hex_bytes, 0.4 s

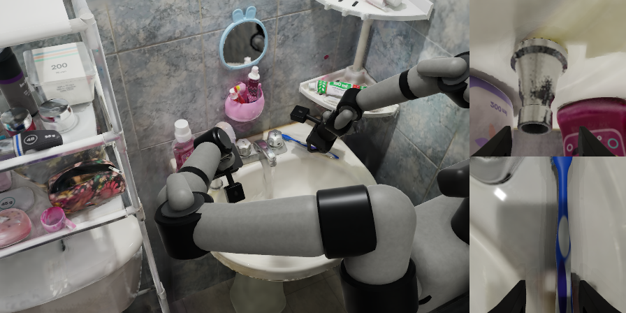R 230 865 879, -23 91 34, 51 -18 84, 32. L -56 825 743, -22 88 42, -89 0 -45, 39. Camera 891, 0 72 69, 100 0 0

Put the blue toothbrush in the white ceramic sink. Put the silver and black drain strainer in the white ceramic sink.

7D78588A47FC7F9811FFF7FB8018A38057F17F9FFF
